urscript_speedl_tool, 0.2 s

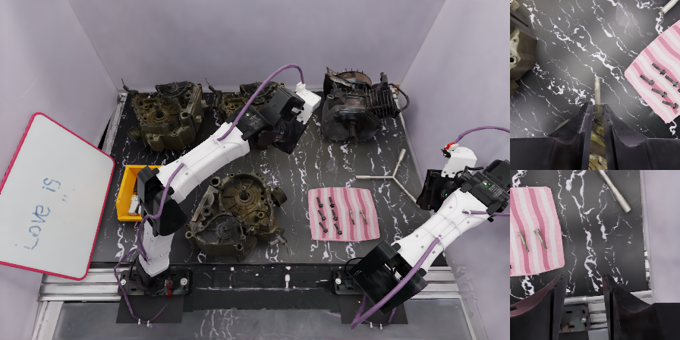R 455 746 351, 5 80 60, 99 1 -10, 37. L 102 705 508, 48 71 51, 74 -3 -67, 9. Camera 949, 0 86 51, 100 0 0

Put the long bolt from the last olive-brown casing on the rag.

speedl(in_tool([0.001, 0.004, -0.003, -0.02, 0.03, 0.00]), a=5) # right
rq_move(144) # right
speedl(in_tool([0.005, 0.079, 0.057, -0.18, 0.09, 0.15]), a=5) # left
rq_move(255) # left
